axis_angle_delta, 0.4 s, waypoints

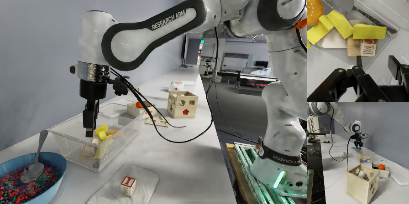R 659 242 106, 9 4 -100, -46 89 0, 46. Camera 365 617 354, 23 -93 -30, -96 -26 8

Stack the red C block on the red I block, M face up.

position: 0.8 -0.1 -6.5; rotation: -0.17 0.44 -0.88 3.8; gripper: 4.6
